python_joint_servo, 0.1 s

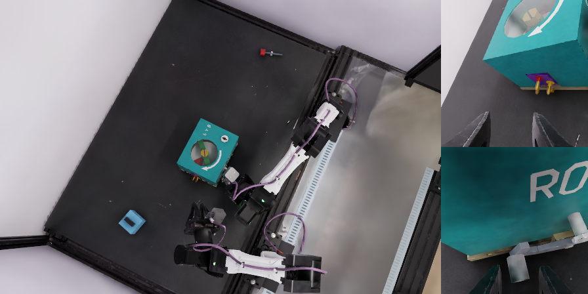R joints 76 135 99 -49 49 88, 236 108 30, 75 -13 -65, -22 -97 -7, 24. L joints 20 68 34 -20 63 92, 283 244 159, 55 -75 -37, -75 -25 -62, 27. Camera 192 275 1369, 9 -20 -98, -90 -43 0
right.servo_j([1.329, 2.357, 1.736, -0.849, 0.860, 1.537])
right.gripper.move(0.024)
left.servo_j([0.344, 1.180, 0.598, -0.355, 1.091, 1.609])
left.gripper.move(0.027)

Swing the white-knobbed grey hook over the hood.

right.servo_j([1.327, 2.359, 1.735, -0.836, 0.850, 1.537])
right.gripper.move(0.022)
left.gripper.move(0.026)
